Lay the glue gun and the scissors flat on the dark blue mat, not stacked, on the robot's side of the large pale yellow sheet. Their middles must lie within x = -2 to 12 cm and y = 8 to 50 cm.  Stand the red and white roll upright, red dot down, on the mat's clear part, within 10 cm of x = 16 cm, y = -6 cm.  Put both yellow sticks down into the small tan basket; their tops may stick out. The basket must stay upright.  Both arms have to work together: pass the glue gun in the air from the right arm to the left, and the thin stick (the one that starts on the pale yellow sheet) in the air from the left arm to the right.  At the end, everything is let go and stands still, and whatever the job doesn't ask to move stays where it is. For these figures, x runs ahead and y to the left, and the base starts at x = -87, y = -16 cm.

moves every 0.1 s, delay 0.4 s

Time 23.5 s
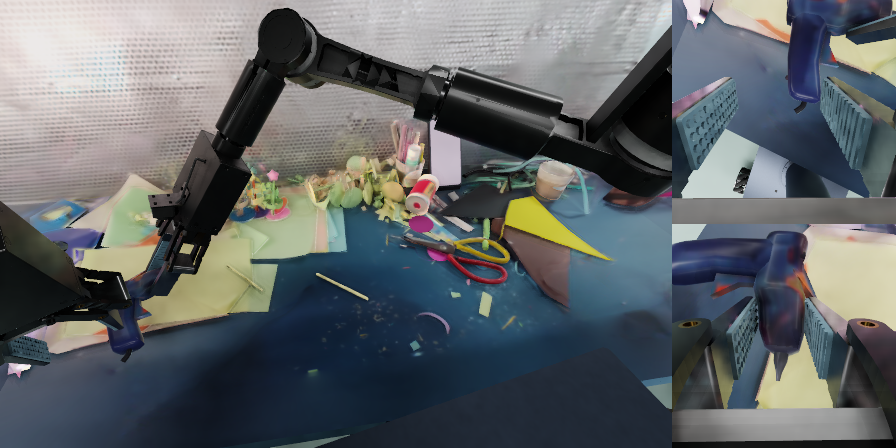C542 R435590318445577468450500586032 L432579293479593531582499557057 E483542

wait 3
L498512505
L496534512500501500500
L496536512
L498518505
L500504501
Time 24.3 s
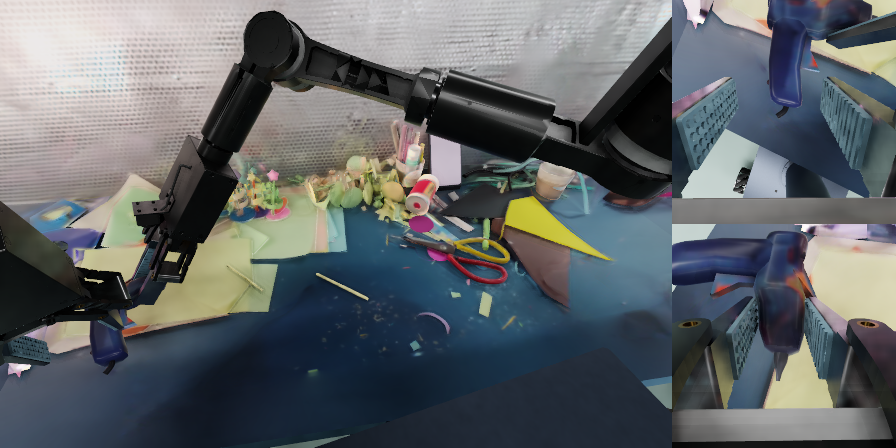C542 R433590316445577468450500586032 L432580293479593531582500557057 E483542

hold
hold
hold
L500500500500500500460
L500500500500500500460
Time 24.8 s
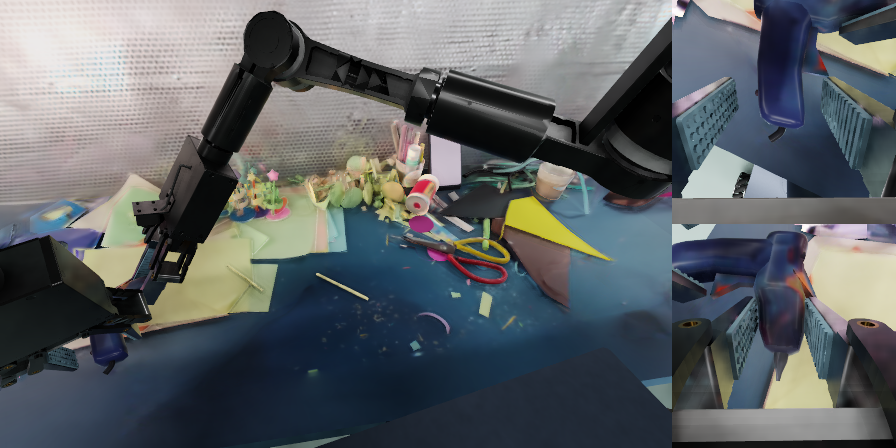C542 R433590316445577468450500586032 L431590296479593531583500556057 E483542

L500500500500500500460
L500500500500500500469
L500500500500500500469
L500500500500500500469
hold
hold
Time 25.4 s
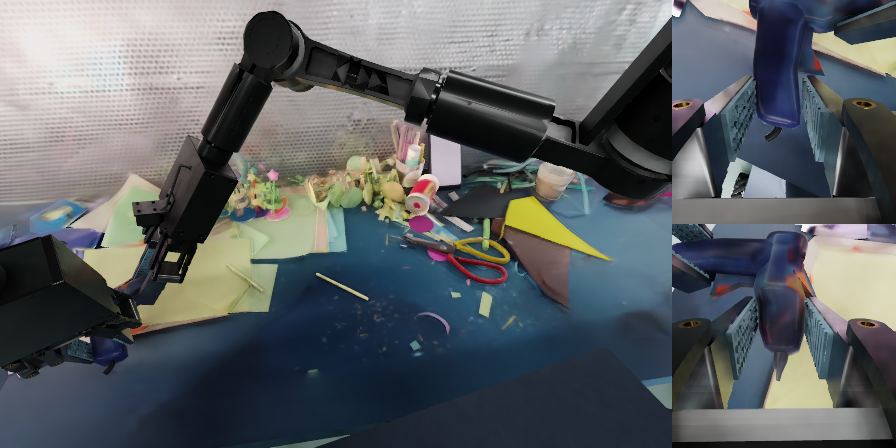C542 R433590316445577468450500586032 L432590297479593531583499556031 E483542

hold
hold
R500500500500500501532
R500500500500500501532
R500500500500500500529
R500500500500500500511
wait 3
R510487506
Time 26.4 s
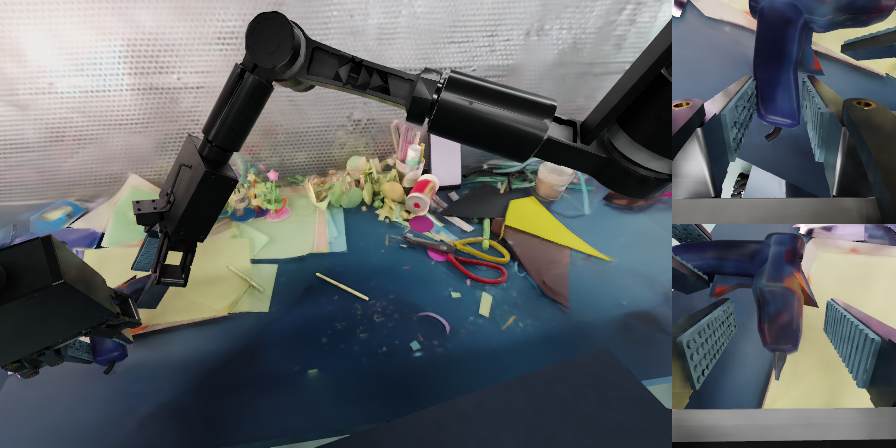C542 R432590316445577468450500587062 L432590297479593531583499556031 E483542

R520473512
R520471513500501500463
R518475511500500500463
R510487506500500500474
R502496502500500500494
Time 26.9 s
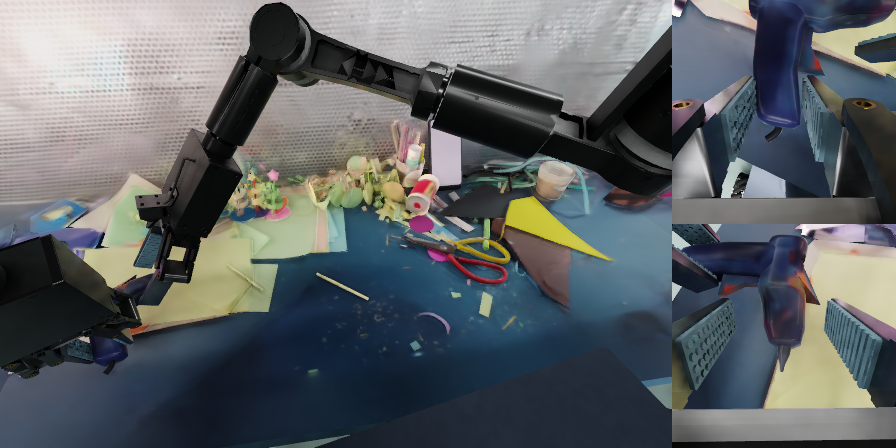C542 R435586317445577468450500587062 L432590296479593531583499556031 E483542

R500499500500500500507
hold
hold
hold
hold
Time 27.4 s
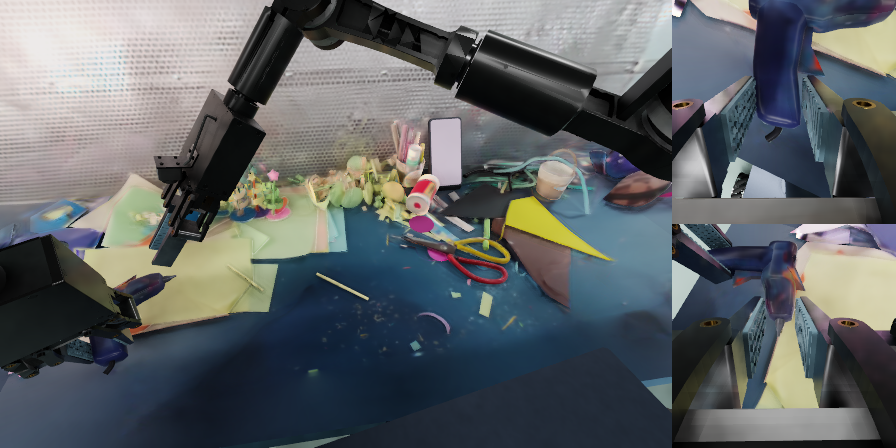C542 R441578321445577468451500587022 L432590296479593531583499556031 E483542

R509501504502498499500
R532502514506494497500
R561501525509489494500
R585498532510485491500
R600495532510484489500
R604492527508484489500
R597489520505485491500
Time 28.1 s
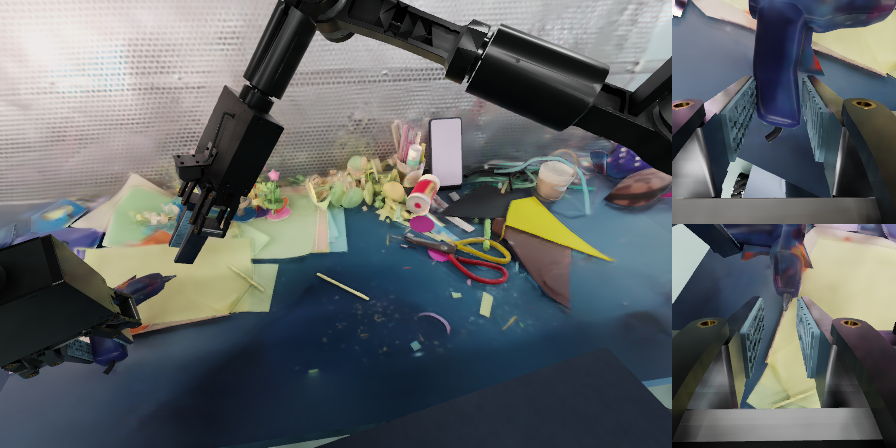C542 R451579324450581469444497583023 L432590296479593531583499556031 E483542

R577489512503488493500
R548493506501494495500
R517497502
R503499500
hold
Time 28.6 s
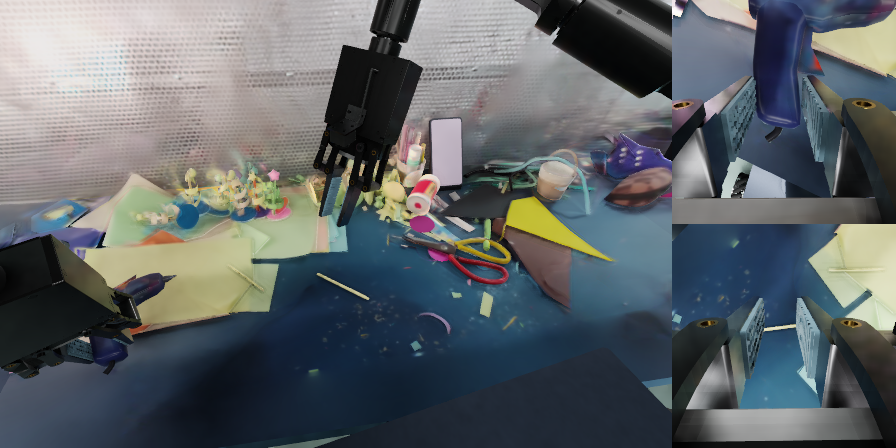C542 R502575338475592470421498561023 L432590297479593531583499556031 E484542

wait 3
L499504496500496500490
L497508493500492500490
L497509493500492501490
L497509492499492501490
L497509492499492500490
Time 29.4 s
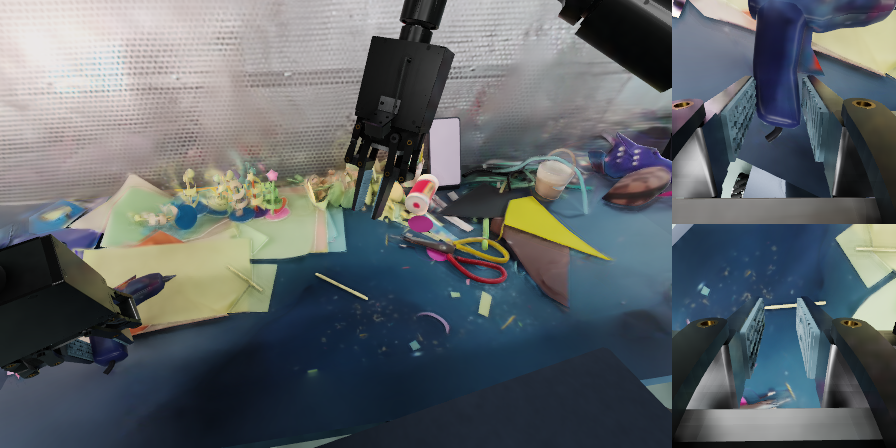C542 R510574339479593469419501558023 L431590296479593531582499558031 E484542

L498510493500491500490
L498510493500491500490
L497509492500492500490
L497509492500492500490
L497510492500492501490
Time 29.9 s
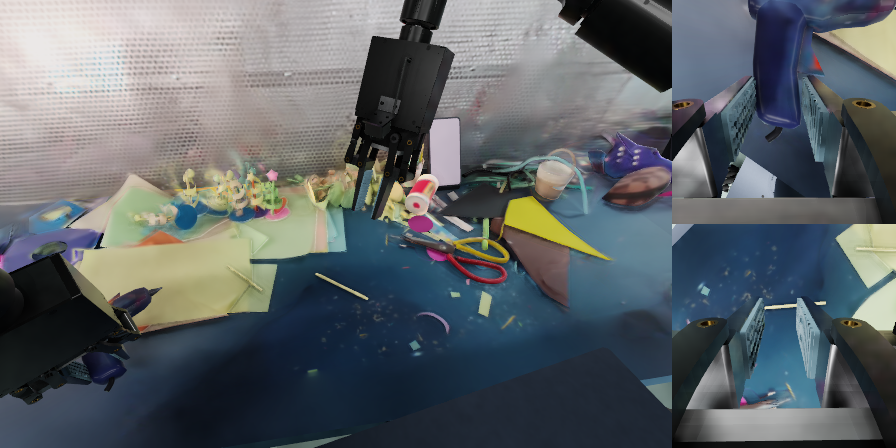C542 R510574339479593469419501558023 L430595293474593527571499571031 E484542

L497510492500491501490
L498509492499491500490
L498509492499492500490
L497509493500492500490
L497510493500491500490
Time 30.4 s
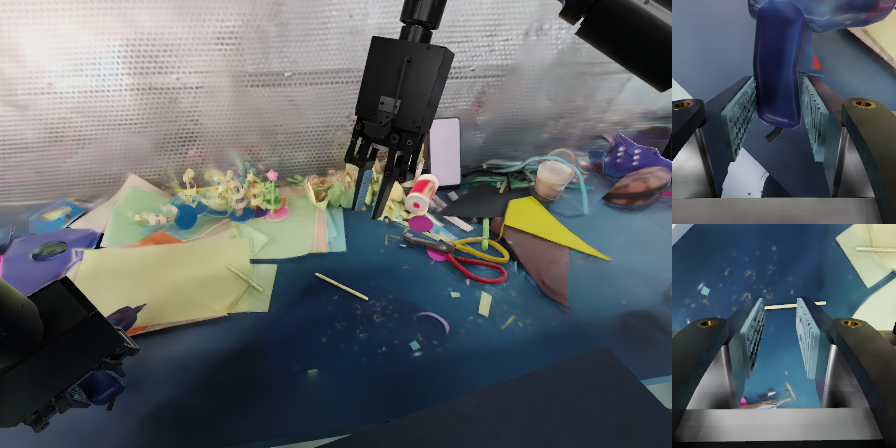C542 R510574339479593469419501558023 L429600288470593522558499582031 E484542

L497510492500491500490
L498509492500492500490
L498509492499492500490
L498509495499495500490
L499508499
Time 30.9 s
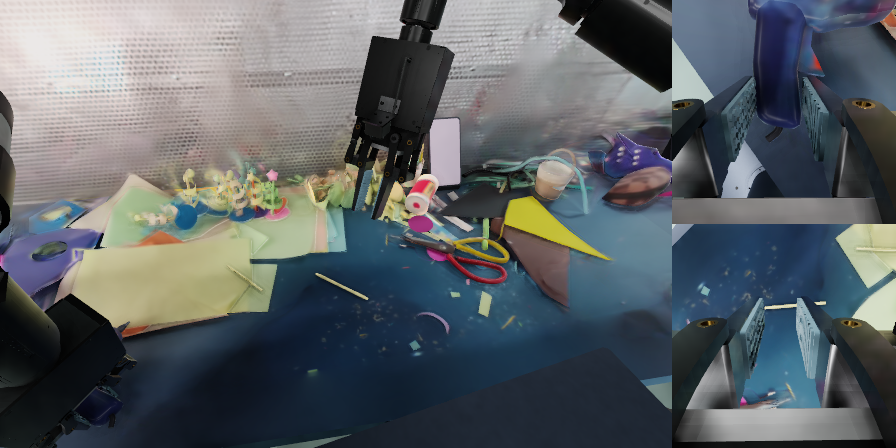C542 R510574339479593469419501558023 L427606284467593516542499591031 E484542

L500508500
L500508500
L500505500500500500527
L500501500500501500527
L500500500500500500524
